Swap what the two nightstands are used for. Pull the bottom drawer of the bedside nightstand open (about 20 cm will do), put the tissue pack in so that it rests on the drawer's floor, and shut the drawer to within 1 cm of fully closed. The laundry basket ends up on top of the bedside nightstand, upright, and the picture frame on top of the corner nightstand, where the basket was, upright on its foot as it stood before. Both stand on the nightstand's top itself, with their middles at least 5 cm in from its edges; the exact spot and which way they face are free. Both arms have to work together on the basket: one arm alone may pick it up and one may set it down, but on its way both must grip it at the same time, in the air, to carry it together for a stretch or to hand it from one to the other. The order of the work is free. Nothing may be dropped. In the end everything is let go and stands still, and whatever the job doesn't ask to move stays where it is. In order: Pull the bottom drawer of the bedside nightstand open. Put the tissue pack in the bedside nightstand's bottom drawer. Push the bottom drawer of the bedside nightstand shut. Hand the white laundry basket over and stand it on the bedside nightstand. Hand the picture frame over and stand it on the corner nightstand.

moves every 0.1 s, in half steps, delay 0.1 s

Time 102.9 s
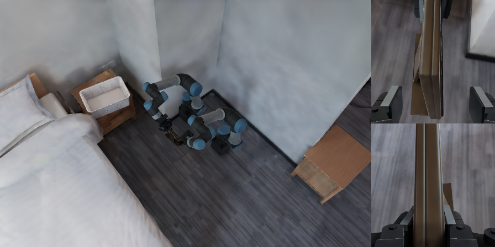C560 R466999555555574461431515430017 L488999534457573553566486574049

hold
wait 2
L490510505
L471532525
L451560550
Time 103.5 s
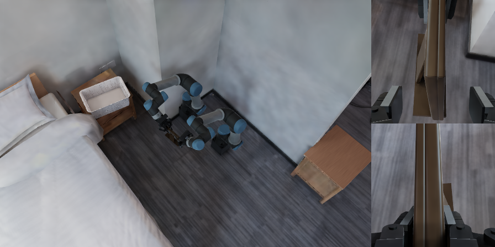C560 R466999555555574461431515430017 L486999534457573553566486574049

L444578569
L452578572
L469558554
L486528529
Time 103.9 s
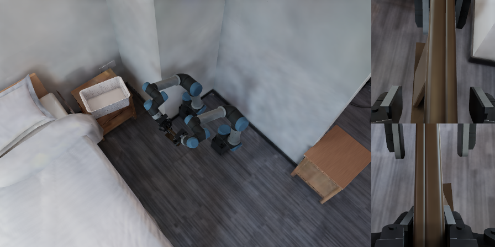C560 R466999555555574461431515430017 L477999545457573553566485574049

L497506510
L502498506
R502492496 L499502512
R502492498
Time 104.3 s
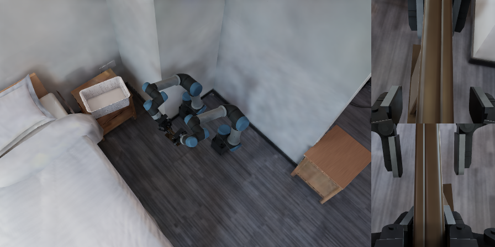C560 R466999555556574462431516430017 L476999547457573553566486574049

R500494498
hold
R500496498
R500496498
L502500502500500500460
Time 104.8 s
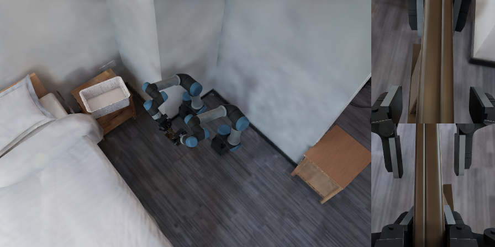C560 R466999555556574462431516430017 L476999547457573553566486574049

L502500502500500500460
L502500502500500500460
R500496498 L502500502500500500466
L502500502500500500481
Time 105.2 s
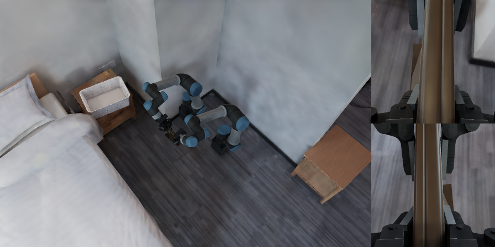C560 R466999555556574462431516430017 L476999547457573553566486574017

L500500502500500500485
L500500500500500500485
L500500500500500500485
hold
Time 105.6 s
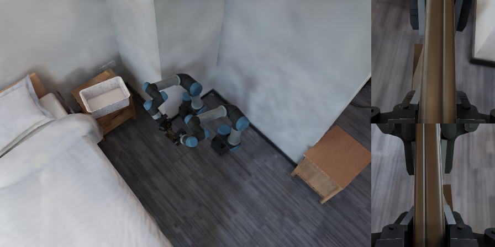C560 R466999555556574462431516430017 L476999547457573552566486574015

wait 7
R500498498500500500533
R500498498500500500533
R500498498500500500533
R500500500500500500522
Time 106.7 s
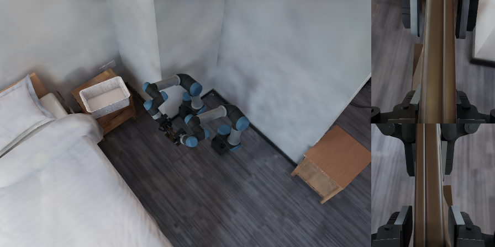C560 R466999555556574461431515430035 L476999547457573552566486574015

R498500500500500500509
hold
R483486511
R469472524
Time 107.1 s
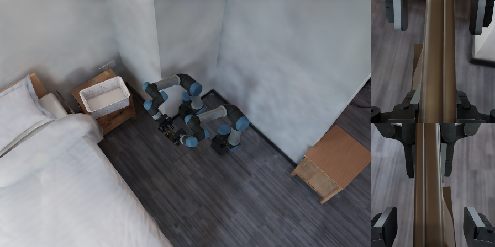C560 R466999555556573461431515430050 L476999547457573552566486574015

R442446545500500500506
R427434556500500500506
R429438552500500500507
R444452541
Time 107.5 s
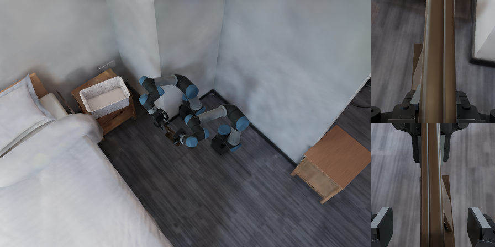C560 R457999562556573461431515429056 L476999547457573552566486574015

R471478521
R486492509
R498504502
hold
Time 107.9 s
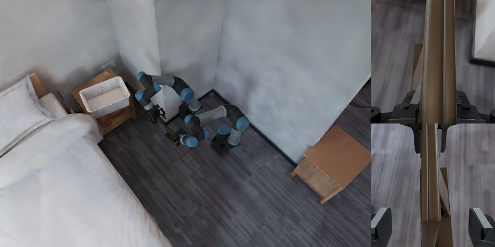C560 R452999566556573461431515429058 L476999547457573552566486574015

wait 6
L502500494498502500490
L505502488496502502490
L505504476494502504490
L506506468492502506490
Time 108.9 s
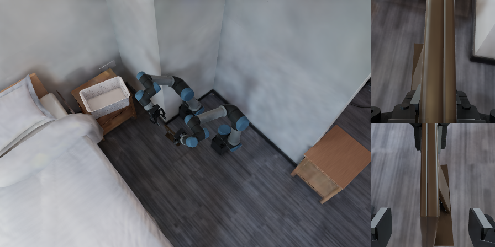C560 R451999566556573461431515430058 L477999546457574552567487573015

L508506458488504507490
L510506452486506509490
L513506443483506511490
L517508437481508511490
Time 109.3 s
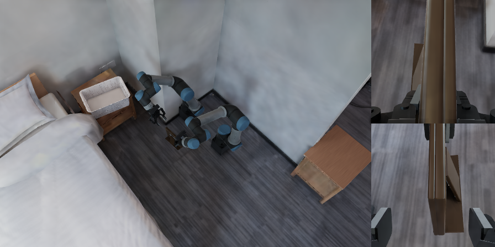C560 R451999566556573461431515430058 L478999539455575548569496572015

L520510429477508511490
L524512423475510511490
L528512415473510511490
L535512410473512511490
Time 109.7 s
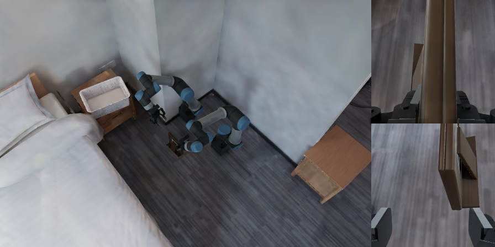C560 R451999566556573461431515430058 L483999527452578540573510567015

L539512406471512511490
L545512402469512510490
L551514398465514510490
L557514395466516508490
